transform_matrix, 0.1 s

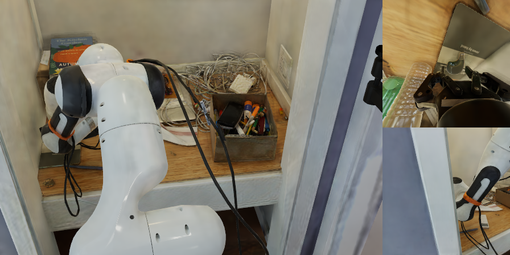R 724 321 23, 42 20 -88, -43 90 0, 66. Camera -445 -40 961, 78 -5 -62, -7 -100 0
matrix: -0.795 -0.435 0.424 0.724 -0.386 0.901 0.200 0.321 -0.469 -0.005 -0.883 0.023; gripper: 0.066

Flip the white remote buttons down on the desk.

matrix: -0.796 -0.435 0.422 0.716 -0.385 0.901 0.201 0.315 -0.468 -0.002 -0.884 0.049; gripper: 0.067
